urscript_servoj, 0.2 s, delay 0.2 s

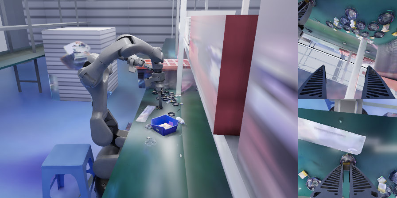R joints 53 -14 -128 -99 26 29 61, 425 17 31, 9 0 -100, -8 100 0, 18. L joints 138 57 -107 -166 14 -21 -70, 376 273 225, 93 -1 -37, -12 94 -33, 119. Camera 494 -1488 625, -9 93 -34, 99 10 0
servoj([0.9325, -0.2455, -2.2259, -1.7340, 0.4457, 0.5128, 1.0584]) # right
rq_move(217) # right
servoj([2.4132, 0.9990, -1.8687, -2.9019, 0.2379, -0.3674, -1.2190]) # left
rq_move(3) # left

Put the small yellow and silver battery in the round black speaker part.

servoj([0.9333, -0.2448, -2.2262, -1.7327, 0.4511, 0.5176, 1.0574]) # right
rq_move(225) # right
